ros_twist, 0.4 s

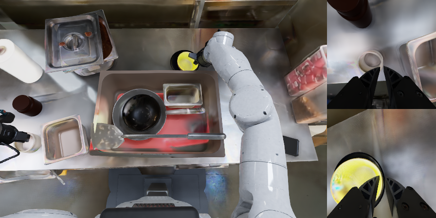R 643 -203 49, 32 14 -94, -19 -96 -21, 12. L 256 538 101, -1 0 -100, -4 -100 0, 19. Camera 136 -13 857, 32 -2 -95, 0 -100 2

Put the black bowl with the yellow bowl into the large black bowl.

right_twist: {linear: {x: 0.004, y: 0.048, z: 0.090}, angular: {x: 0.00, y: -0.11, z: -0.02}}
right_gripper: {position: 0.000}
left_twist: {linear: {x: 0.000, y: 0.000, z: 0.000}, angular: {x: 0.00, y: 0.00, z: 0.00}}
left_gripper: {position: 0.020}
